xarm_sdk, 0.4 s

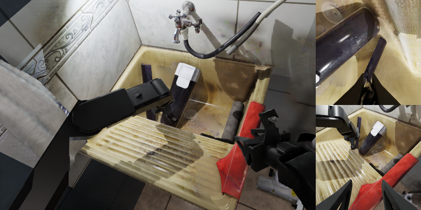R 498 -201 427, 48 70 -52, 75 -64 -16, 47. L 640 175 205, 29 36 -89, -83 56 -4, 13. Camera 211 -217 986, 44 41 -80, 43 -88 -21
right.set_servo_cartesian([498.1, -200.6, 426.8, -163.2, -56.9, 35.5])
right.set_gripper_position(401)
left.set_servo_cartesian([640.4, 174.8, 204.9, -177.3, 27.5, -122.8])
left.set_gripper_position(109)

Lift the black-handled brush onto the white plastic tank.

right.set_servo_cartesian([498.1, -200.4, 426.6, -163.2, -56.8, 35.6])
right.set_gripper_position(407)
left.set_servo_cartesian([606.5, 161.8, 209.3, -178.2, 30.5, -121.1])
left.set_gripper_position(0)
